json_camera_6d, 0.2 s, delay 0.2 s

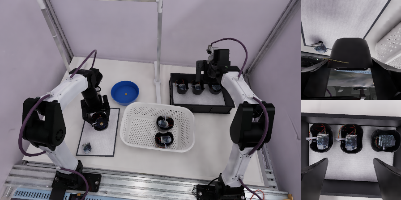R 284 -115 946, -4 -20 98, 100 0 4, 78. L -234 94 851, 5 65 76, 95 -26 16, 68. Camera 874, 3 -56 -83
{"right": {"position": [0.284, -0.115, 0.946], "rotation": [0.005, -0.980, -0.199, 0.999, -0.003, 0.039], "gripper": 0.078}, "left": {"position": [-0.234, 0.094, 0.851], "rotation": [-0.303, -0.718, 0.627, 0.952, -0.259, 0.163], "gripper": 0.068}}

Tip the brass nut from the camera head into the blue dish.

{"right": {"position": [0.284, -0.115, 0.946], "rotation": [0.005, -0.980, -0.198, 0.999, -0.003, 0.039], "gripper": 0.077}, "left": {"position": [-0.218, 0.018, 0.853], "rotation": [0.119, -0.942, 0.313, 0.993, 0.112, -0.040], "gripper": 0.055}}
